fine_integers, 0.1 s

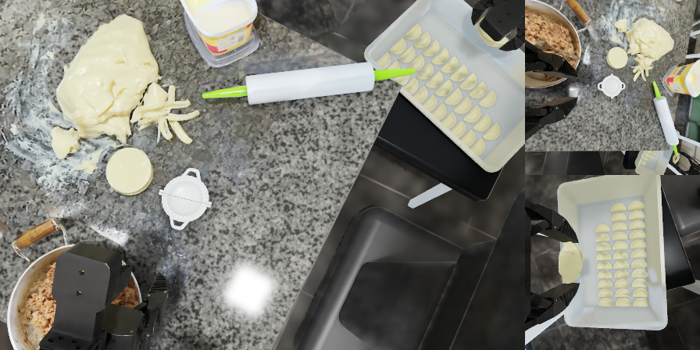R 67 -594 -128, 0 0 -100, 94 -35 0, 70. L 398 137 143, 11 -44 -89, -97 -23 0, 35. Camera 271 44 752, 9 -17 -98, -89 -46 0
6704,-59423,-12815,25850,17846,-39,6961,39827,13651,14291,21964,-17388,5331,3545

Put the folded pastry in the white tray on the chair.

6369,-59634,-13415,25863,17865,-62,6656,39832,13649,14299,21988,-17384,5341,3640
